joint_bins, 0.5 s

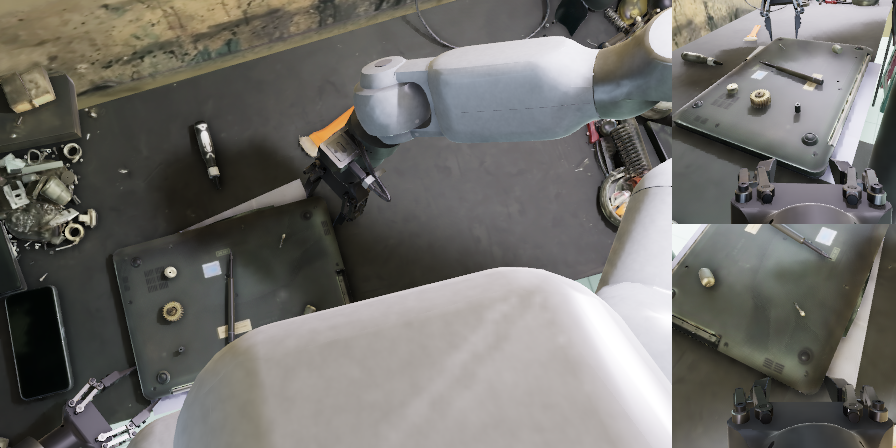R joints 13 48 -87 97 23 -14 -43, 324 -54 20, -20 35 -92, 88 48 -1, 62. L joints 123 -44 -44 -97 -10 -28 42, 124 277 19, 37 -73 -58, -90 -44 -2, 61. Camera 104 -20 1125, 17 -4 -98, -25 -97 0

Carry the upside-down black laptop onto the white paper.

131 125 126 124 126 128 127 216 130 128 126 133 129 124 128 215
